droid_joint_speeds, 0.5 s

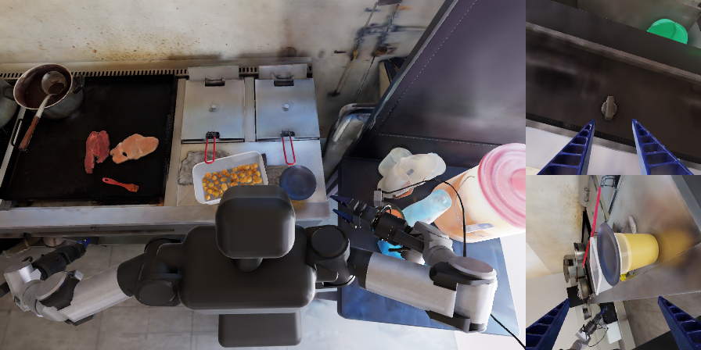R joints 106 -85 -53 -122 -17 -56 34, 201 -298 327, 60 71 -38, -25 -29 -92, 102. L joints 32 72 1 -41 156 60 -10, 121 688 128, 53 -7 -85, -21 95 -21, 45. Camera -39 -37 1279, 35 -1 -94, -3 -100 0

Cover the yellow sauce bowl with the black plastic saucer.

[0.00, 0.00, 0.00, 0.02, 0.00, -0.02, 0.00, 0.00, 0.00, 0.00, 0.00, 0.00, 0.00, 0.00, 0.00, 0.56]
